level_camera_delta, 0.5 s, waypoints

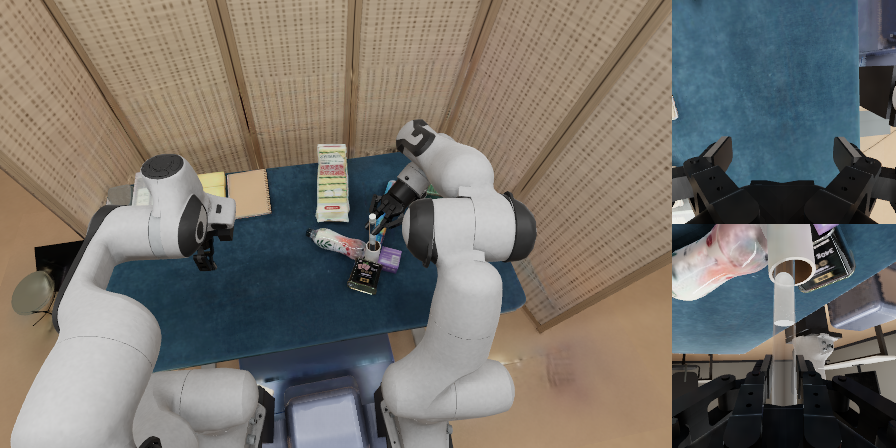R 123 941 562, -64 49 -59, 64 -10 -76, 19. L -291 812 415, 0 100 2, 5 2 -100, 85. Camera 1133, 1 85 52, 100 -1 0

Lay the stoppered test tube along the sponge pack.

R490410520510494496481
